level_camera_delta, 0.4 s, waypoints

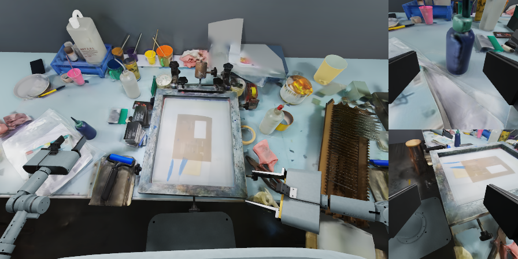R 195 595 124, -80 52 30, 35 -1 94, 87. L -524 736 356, 3 42 91, 100 0 -3, 88. Base. Head -2 61. Camera 827, 1 87 49, 100 -1 0

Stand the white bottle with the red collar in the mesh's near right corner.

R567557587483547483501 B500500500
